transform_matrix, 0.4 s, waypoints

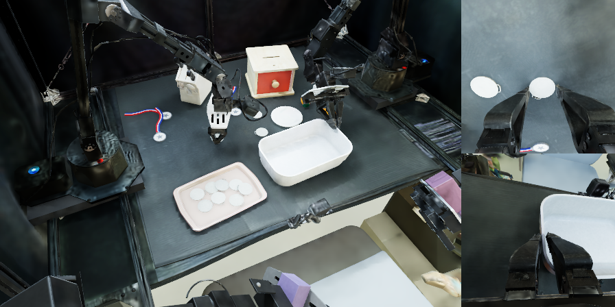R -144 -167 72, -86 8 -51, -3 98 20, 5. L 16 133 12, 0 0 -100, -92 40 0, 36. Camera -635 377 680, 62 -28 -73, -41 -91 0
right matrix: -0.517 -0.029 -0.856 -0.144 -0.189 0.979 0.081 -0.167 0.835 0.203 -0.511 0.072; gripper: 0.005
left matrix: -0.396 -0.918 0.002 0.016 -0.918 0.396 0.002 0.133 -0.003 -0.001 -1.000 0.012; gripper: 0.036

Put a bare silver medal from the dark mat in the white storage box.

right matrix: -0.517 -0.026 -0.856 -0.144 -0.187 0.979 0.083 -0.167 0.835 0.203 -0.511 0.072; gripper: 0.001
left matrix: -0.418 -0.909 -0.004 0.016 -0.909 0.418 0.009 0.134 -0.007 0.007 -1.000 0.031; gripper: 0.026
